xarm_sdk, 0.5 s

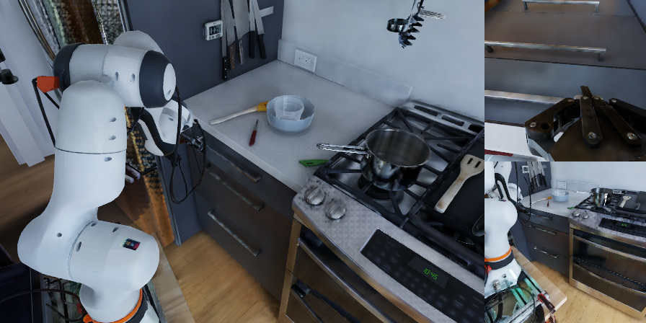R 422 496 -83, 58 2 -82, -22 97 -13, 0. Camera 77 -434 720, 37 65 -66, 87 -49 -1
arm.set_servo_cartesian([422.3, 496.0, -82.9, -171.2, 34.4, -162.5])
arm.set_gripper_position(0)

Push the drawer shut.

arm.set_servo_cartesian([441.9, 507.0, -94.0, -172.6, 33.5, -162.0])
arm.set_gripper_position(3)
